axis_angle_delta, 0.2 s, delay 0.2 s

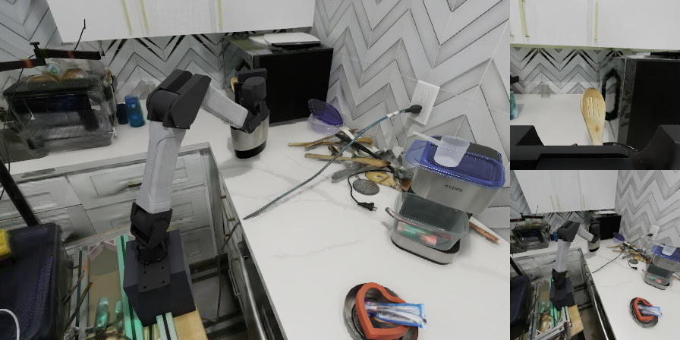R 373 412 211, 5 100 8, 100 -6 3, 49. Camera 113 -496 563, 25 78 -57, 95 -32 -1

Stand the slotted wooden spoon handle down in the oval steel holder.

position: -0.6 -1.6 2.0; rotation: -0.99 0.02 0.12 4.2; gripper: 4.8
